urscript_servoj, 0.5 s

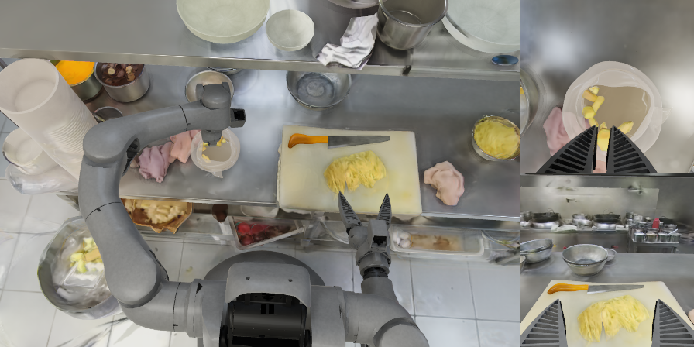R joints -127 4 9 -164 5 -17 7, 343 -261 212, 94 0 -35, 0 -100 1, 119. L joints -39 37 104 -98 -22 73 -54, 553 205 95, 12 15 -98, -96 -22 -15, 16. Camera -47 6 1294, 38 2 -93, 6 -100 0
servoj([-2.2190, 0.0715, 0.1542, -2.8552, 0.0801, -0.2986, 0.1190]) # right
rq_move(3) # right
servoj([-0.6813, 0.6386, 1.8093, -1.7020, -0.3851, 1.2777, -0.9351]) # left
rq_move(221) # left

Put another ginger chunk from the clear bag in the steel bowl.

servoj([-0.4003, 0.8564, 1.4357, -1.7546, -0.4021, 1.1909, -0.4952]) # left
rq_move(230) # left
